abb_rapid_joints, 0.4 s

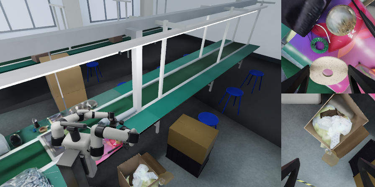R joints -65 89 -89 -130 -4 30 -51, 267 -297 156, -1 0 -100, 100 -1 -1, 89. L joints -69 -7 -76 -66 19 70 -46, 460 -105 162, 6 2 -100, -99 -12 -6, 57. Camera -748 -570 1439, 83 12 -55, 15 -99 0
T_ROB_R: MoveAbsJ [-65.0,89.2,-88.6,-129.6,-3.9,29.8,-50.9], vmax, fine, tool0;
T_ROB_R: g_MoveTo 89.3;
T_ROB_L: MoveAbsJ [-68.6,-7.3,-75.9,-66.2,19.4,69.7,-46.2], vmax, fine, tool0;
T_ROB_L: g_MoveTo 56.9;

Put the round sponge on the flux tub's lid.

T_ROB_L: MoveAbsJ [-63.3,-14.2,-80.0,-58.9,14.0,63.0,-46.2], vmax, fine, tool0;
T_ROB_L: g_MoveTo 46.2;
